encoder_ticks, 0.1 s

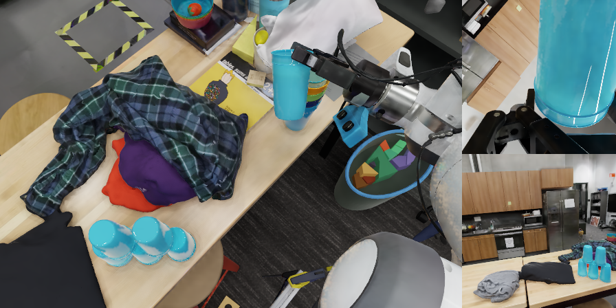R joints -99 25 17 -110 87 76 -88, 505 332 410, -32 92 21, -62 -37 68, 73. Camera 123 149 909, 30 26 -92, 65 -76 0
922,2327,2240,791,3035,2916,1044,73

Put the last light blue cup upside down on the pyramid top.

925,2232,2236,687,3010,2916,1174,33
